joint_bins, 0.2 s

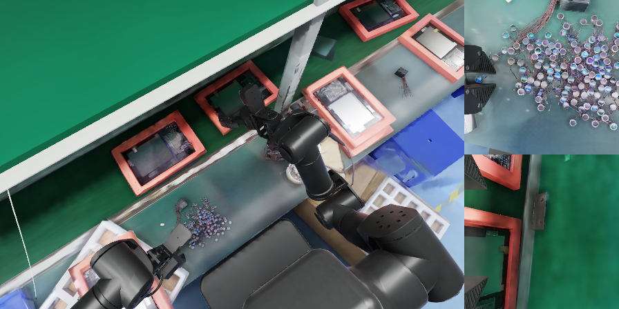R joints -15 -9 -1 -124 -11 79 4, 589 -224 137, 80 13 -58, 16 -99 0, 108. L joints -80 64 -95 -138 73 80 0, 263 204 15, 2 -5 -100, -97 -23 -1, 14. Camera 207 20 924, 26 -18 -95, -56 -83 0

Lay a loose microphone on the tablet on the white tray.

128 128 128 128 128 128 128 255 128 130 127 127 125 126 125 17
